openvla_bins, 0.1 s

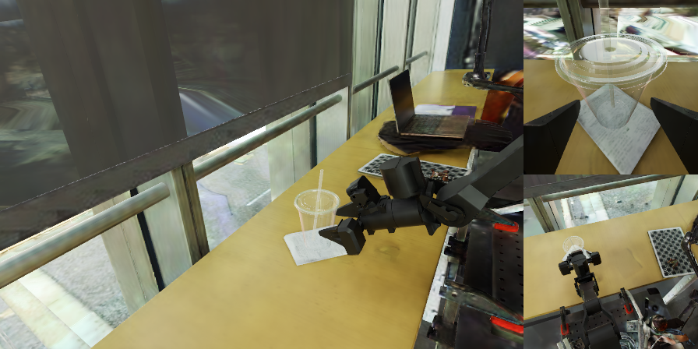R 156 107 702, -75 21 63, 52 -40 75, 85. Camera 473, -9 -91 -41

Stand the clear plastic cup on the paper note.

136 116 116 128 128 128 254
